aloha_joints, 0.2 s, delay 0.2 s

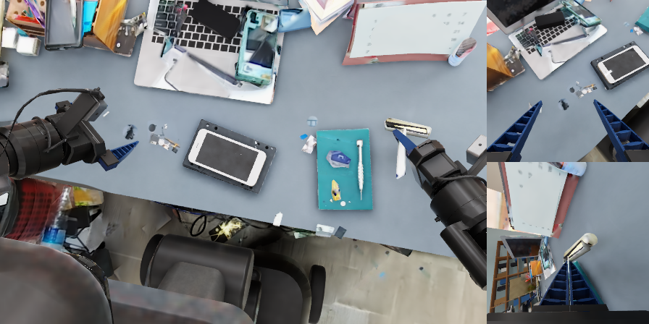R joints 5 -56 17 -74 36 -35 61, 357 -339 70, 68 51 -53, -33 -42 -84, 2. L joints 0 71 -39 -127 -149 -34 -111, 286 213 98, 46 -36 -81, -61 -79 0, 100. Camera 183 -169 863, 9 15 -98, 17 -98 -13
[-0.005, 1.245, -0.681, -2.214, -2.606, -0.593, -1.942, 0.99, 0.094, -0.976, 0.291, -1.293, 0.623, -0.611, 1.071, 0.02]

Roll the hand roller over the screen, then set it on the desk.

[-0.005, 1.245, -0.681, -2.214, -2.606, -0.593, -1.942, 1.00, 0.055, -0.876, 0.224, -1.120, 0.588, -0.682, 0.980, 0.00]
